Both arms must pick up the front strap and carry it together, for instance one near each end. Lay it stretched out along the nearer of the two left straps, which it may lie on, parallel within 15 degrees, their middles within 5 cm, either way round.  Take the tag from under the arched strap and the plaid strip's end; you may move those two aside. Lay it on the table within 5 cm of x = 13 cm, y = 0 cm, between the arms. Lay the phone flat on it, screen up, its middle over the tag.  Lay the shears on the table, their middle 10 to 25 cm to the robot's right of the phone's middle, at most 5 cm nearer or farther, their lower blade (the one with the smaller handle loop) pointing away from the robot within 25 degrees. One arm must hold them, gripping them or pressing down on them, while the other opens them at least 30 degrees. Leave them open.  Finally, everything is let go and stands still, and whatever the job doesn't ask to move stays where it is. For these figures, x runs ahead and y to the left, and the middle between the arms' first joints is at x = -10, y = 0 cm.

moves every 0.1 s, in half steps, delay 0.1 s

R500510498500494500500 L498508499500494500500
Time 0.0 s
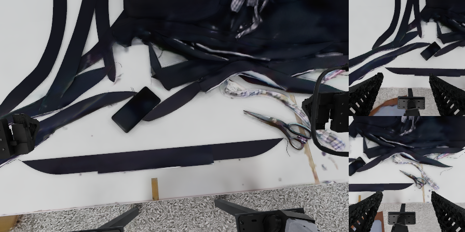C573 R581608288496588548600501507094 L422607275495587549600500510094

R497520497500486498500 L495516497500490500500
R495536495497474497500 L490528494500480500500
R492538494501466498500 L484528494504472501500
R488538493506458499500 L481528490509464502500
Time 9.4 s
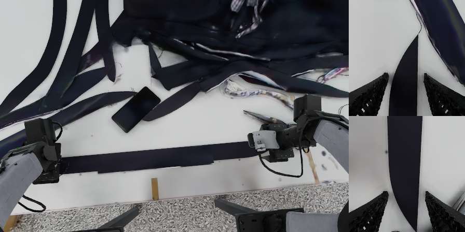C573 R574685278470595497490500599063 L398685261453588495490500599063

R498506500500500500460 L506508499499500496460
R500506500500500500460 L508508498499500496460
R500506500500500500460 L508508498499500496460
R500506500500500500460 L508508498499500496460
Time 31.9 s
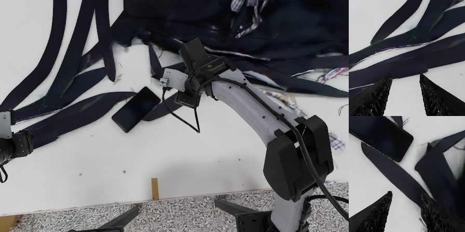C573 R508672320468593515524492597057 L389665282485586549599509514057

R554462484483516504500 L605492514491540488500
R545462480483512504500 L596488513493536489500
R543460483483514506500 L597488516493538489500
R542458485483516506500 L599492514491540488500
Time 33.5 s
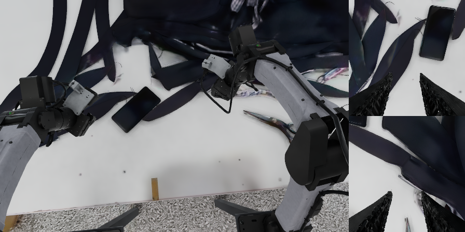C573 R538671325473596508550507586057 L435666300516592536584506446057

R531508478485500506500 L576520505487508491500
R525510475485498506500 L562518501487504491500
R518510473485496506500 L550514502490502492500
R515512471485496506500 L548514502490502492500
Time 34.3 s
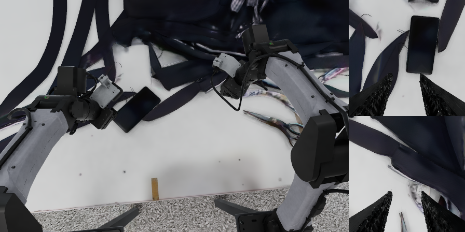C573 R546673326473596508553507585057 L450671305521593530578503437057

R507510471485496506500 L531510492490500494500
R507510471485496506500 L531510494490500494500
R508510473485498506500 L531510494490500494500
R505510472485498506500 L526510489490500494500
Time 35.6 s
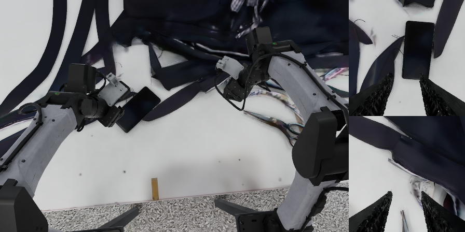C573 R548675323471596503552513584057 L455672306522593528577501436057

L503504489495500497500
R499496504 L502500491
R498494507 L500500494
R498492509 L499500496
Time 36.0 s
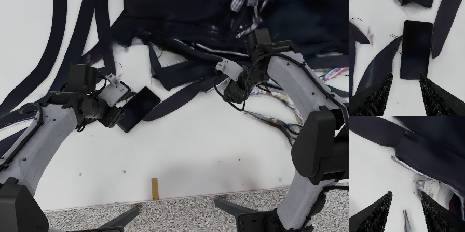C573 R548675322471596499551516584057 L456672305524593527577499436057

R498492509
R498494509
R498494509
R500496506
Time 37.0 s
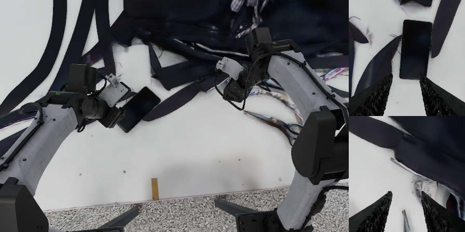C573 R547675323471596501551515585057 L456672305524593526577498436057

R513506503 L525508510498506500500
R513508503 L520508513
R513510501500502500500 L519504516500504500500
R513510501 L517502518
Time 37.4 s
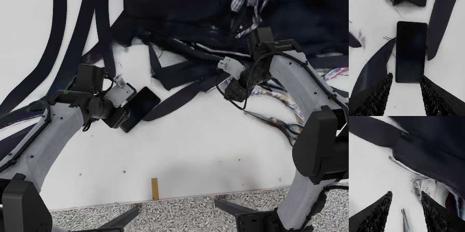C573 R549675323471596501552515584057 L460674305525594524574497433057

R513510501 L519504518500504500500
R510510499 L514502515
R506510500 L509502512
R504510499 L504500509
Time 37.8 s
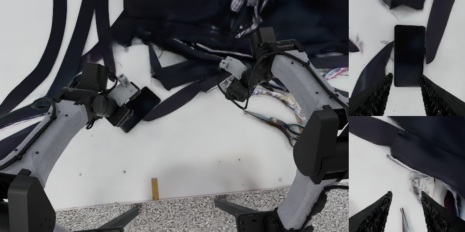C573 R550675323471596501553515584057 L462674306525594523573497432057

R504510499 L502500510
R504510499 L502500510
R504510499 L502500510
R504510499 L502500508
R501510498 L501500504
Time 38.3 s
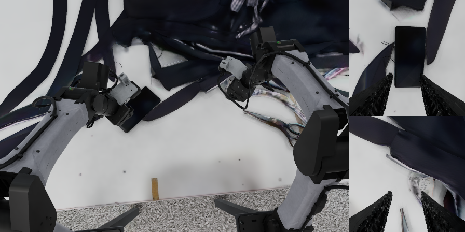C573 R550675323471596501552515584057 L462674307525594524573497432057

R501506498
hold
hold
hold
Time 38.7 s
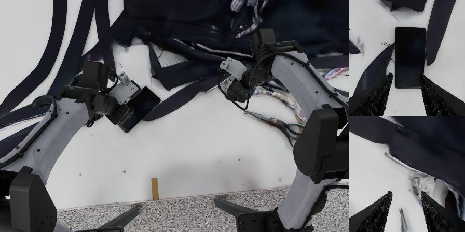C573 R551676323471596501552515584057 L462674307525594524573497432057

R506510500496500499494 L500500500500500500537
R513520501496500499494 L500500500500500500537
R513522503 L500500500500500500520
R507514504
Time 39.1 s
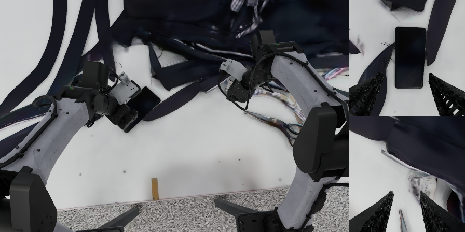C573 R552679323471596499553517583052 L462674307525594524573497432093

R501508504
R497510503
R498518500
R498524500
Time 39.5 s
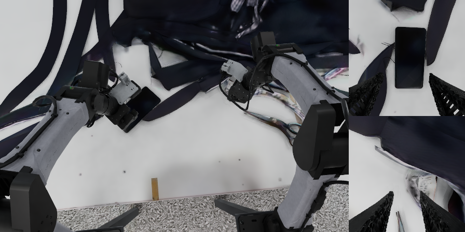C573 R552680323471596499553516583052 L462674307525594524573497432093

R497520497
R494512493
R488504478
R484504463
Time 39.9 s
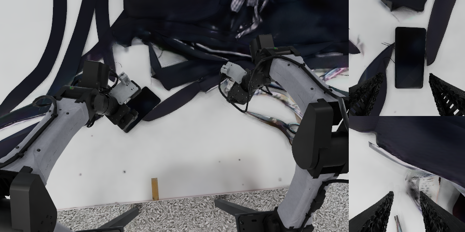C573 R553683323471596500553516583052 L462674307525594524573497432093

R480504445
R475504428494500500500
R469504413487500499500
R469504411485502498500
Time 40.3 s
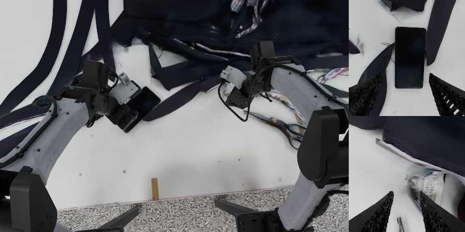C573 R551683320470595505552511585052 L462674307525594524573497432093

R473502420485504498500
R480502431485504498500
R487480448487504497500
R494456460487504497500
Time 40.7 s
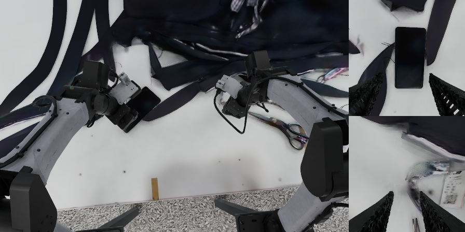C573 R548683312470595504551512585052 L462674307525594524573497432093

R511454493492504494500
R525452525498504492500
R525454543504504493500
R534474559510502489500
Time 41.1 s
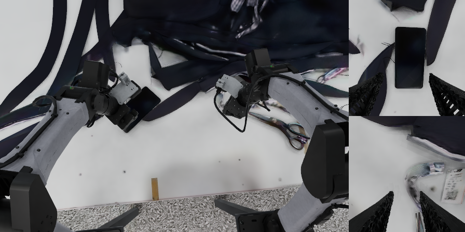C573 R548680313470595503552514584052 L462674307525594524573497432093

R541496554507500486500
R542502551505500486500
R536496542505500486500
R530490538507500488500
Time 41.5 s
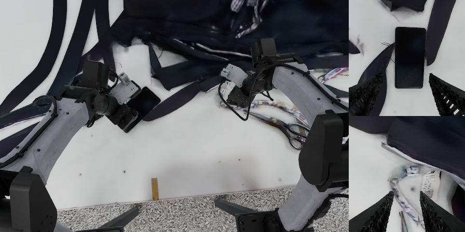C573 R553680321472596507553510584052 L462674307525594524573497432093

R525490533507498488500
R522492531505498488500
R522494531505500488500
R521492528504500491500
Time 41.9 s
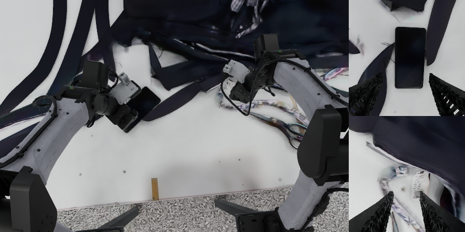C573 R555681326474596509553506585052 L462674307525594524573497432093

R521490526504500491500
R521488526506500490500
R520490524504500491500
R518490520504500491500
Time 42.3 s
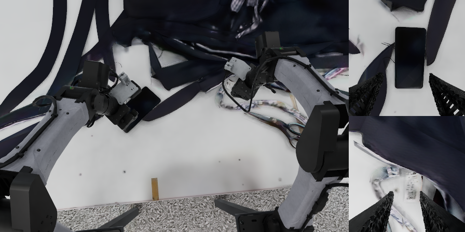C573 R557681329475596510553505585052 L462674307525594524573497432093

R515488517504502491500
R513488511502502491500
R511486510502502491500
R511486510502502493500
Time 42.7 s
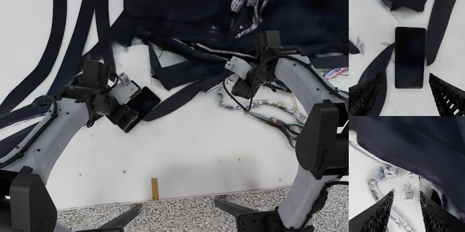C573 R557682330476596511553504585052 L462674307525594524573497432093

R511486510502502493500
R508488508502502493500
R507492502
R504496499
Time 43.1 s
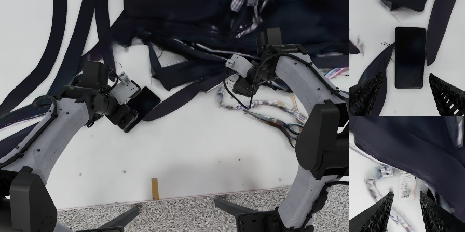C573 R559680331478597512553501585052 L462674307525594524573497432093

hold
hold
hold
R496496501
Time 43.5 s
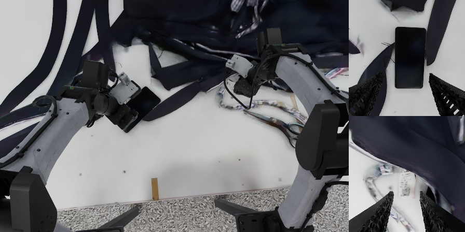C573 R559680331479597512553501585052 L462674307525594524573497432093

R496496501
R499496502
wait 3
R493506506
R488510511501502504500
R489514513
R493520512
R492526508
R491528506
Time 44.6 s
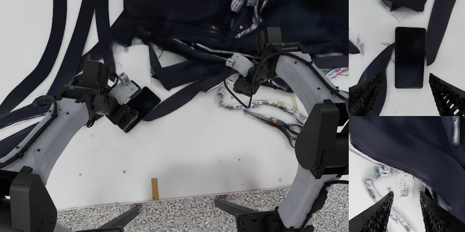C573 R559681332479597512554501584052 L462674307525594524573497432093

R491528506
R493530506
R493534504
R492534502
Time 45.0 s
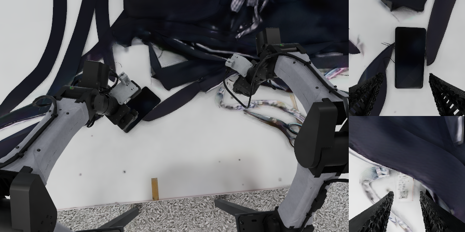C573 R559682332479597512555501584052 L462674307525594524573497432093

R493532498
R493530496
R492528494
R492528494
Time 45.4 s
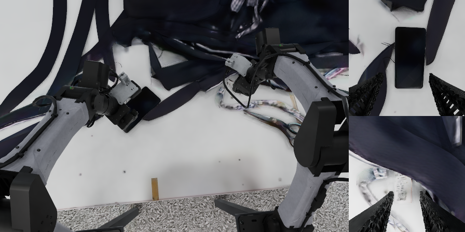C573 R559682333479597513555500584052 L462674307525594524573497432093

R494528493
R494526493
R492516494
R493504498
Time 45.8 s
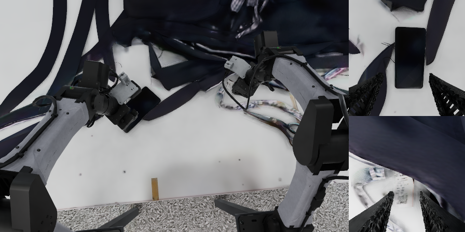C573 R559685333479597512555501584052 L462674307525594524573497432093

R493504498
R493504496
R493504496500500502495
R495504495502500500495
R494504493500498500495
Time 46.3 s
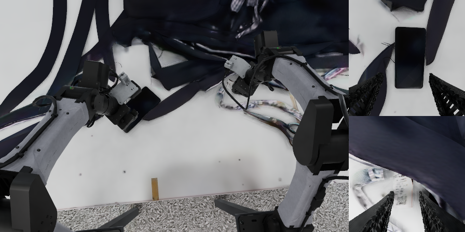C573 R559685333479597513555500584049 L462674307526594524573497432093

R496504493500498498495
R499504494498498499495
R499504494498498499495
R500504494497500497495
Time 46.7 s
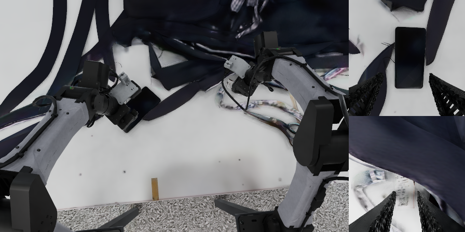C573 R558685333478597514555500584042 L462674307526594524573497432093

R500504494497500497495
R502504493497500497495
R504504493497500497495
R504504493497500497495
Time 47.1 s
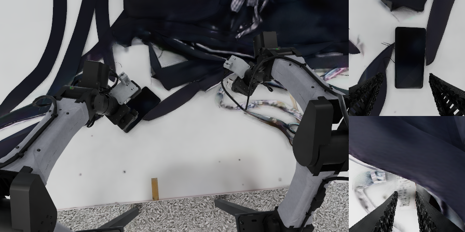C573 R558685333478596514555500584036 L462674307525594524573497432094

R504504493497500497495
R505504495497500497495
R517488485497500497508 L503510497
R528472479 L507522494501500504500
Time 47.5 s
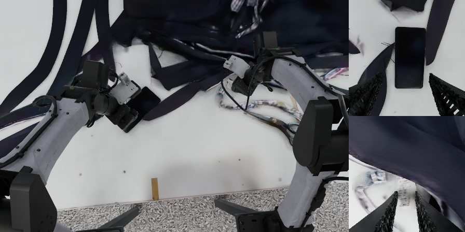C573 R558685333478596514555500584035 L462674307526594524573497432094

R531454469 L510534489
R530438457 L509544485500500506500
R507426447 L502538491501498506500
R484414444 L496526499503498505500
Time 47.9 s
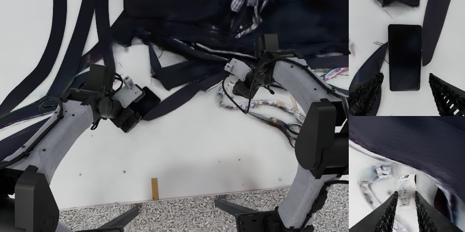C573 R558685329478597511554503584035 L465677305525594521571496430094

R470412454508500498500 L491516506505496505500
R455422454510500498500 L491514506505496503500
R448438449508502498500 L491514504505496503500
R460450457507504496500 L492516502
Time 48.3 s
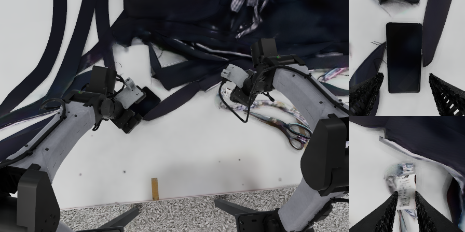C573 R552679319477597509553504585035 L465678305525594522571497430094

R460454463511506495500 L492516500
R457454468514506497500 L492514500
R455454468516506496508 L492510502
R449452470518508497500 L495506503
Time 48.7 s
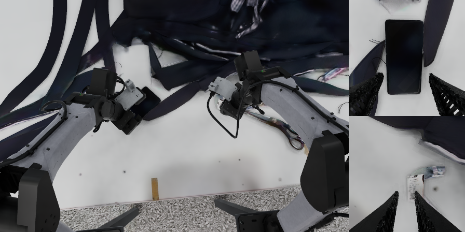C573 R543678308478598505552507585033 L464680305524594522572498431094

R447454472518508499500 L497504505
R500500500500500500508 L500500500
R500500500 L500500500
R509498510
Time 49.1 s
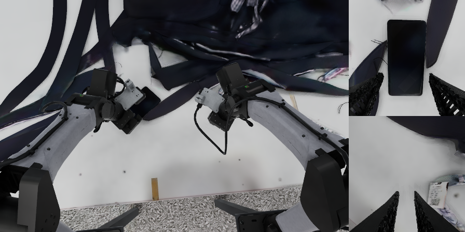C573 R536679300479598503551508586031 L464680306523594524573500431094

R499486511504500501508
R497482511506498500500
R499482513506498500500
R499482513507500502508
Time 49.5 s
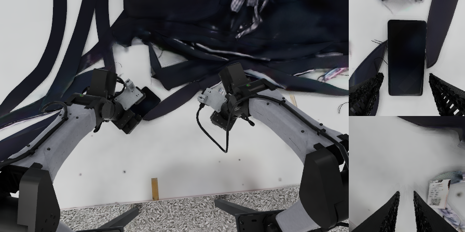C573 R537680300480598502551509585029 L464680306523594524573500431094

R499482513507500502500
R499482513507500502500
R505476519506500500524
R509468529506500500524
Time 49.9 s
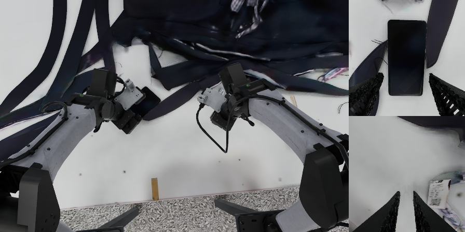C573 R537680300480598502551509585033 L464680306523594524573500431094

R517464543509498502513
R525464549508498500500
R534480543508496498500
R533494533507494496500
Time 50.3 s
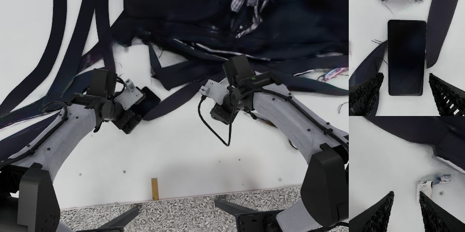C573 R538675307478597509551504586051 L464680306523594524573500431094

R529506524505494497500
R521508519503496497500
R520510522505496497500
R517510525505496497500
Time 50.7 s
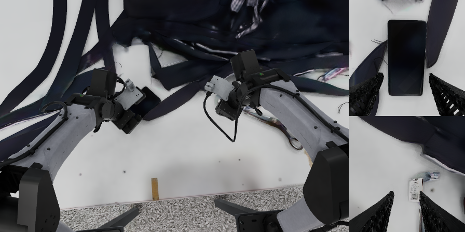C573 R541674309478597511550502587051 L464680306523594524573500431094

R518508529507496496500
R518508530508498498500
R519506532510498498500
R517504533510498498500
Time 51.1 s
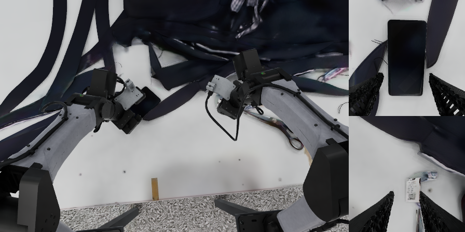C573 R543675311478597512548500588051 L464680306523594524573500431094

R513504528508498498500
R512506522505498497500
R509504518
R508504516
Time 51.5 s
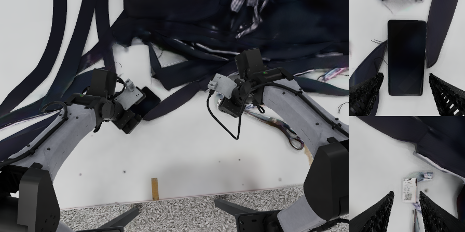C573 R544675313478596514547498588051 L464680306523594524573500431094

R508504516
R508504516
R508502516
R507498513
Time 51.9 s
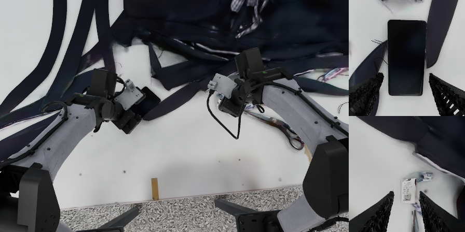C573 R544676313478597514547498588051 L464680306523594524573500431094

R504498509
R503498503
hold
hold
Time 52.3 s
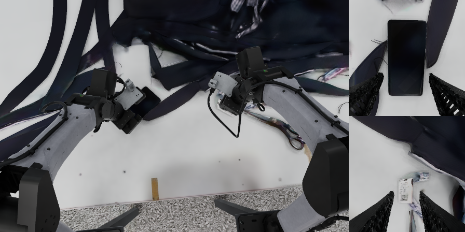C573 R545676315479597515547496588051 L464680306523594524573500431094

hold
R503510497500502498500
R507522494501502498500
R508532492503504495500
R511542485500504494500
R510536481499504494500
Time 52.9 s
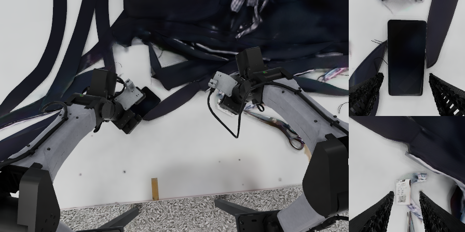C573 R545677316480596518547494588051 L464680306523594524573500431094

R505528486
R501526487
R500528485
R501532481494502500500
